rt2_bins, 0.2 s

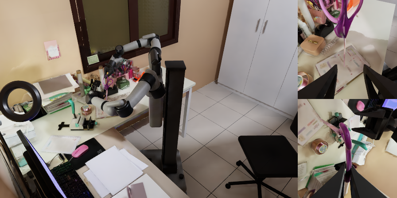R 400 -188 299, 42 65 -63, 14 64 76, 7. L 416 -51 222, -37 -80 -47, -91 41 2, 43. Base. Camera 127 1309 1111, -3 -82 -56, -100 4 0

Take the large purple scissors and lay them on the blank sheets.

0 128 128 128 128 128 128 255 128 122 128 126 128 126 131 128 128 128
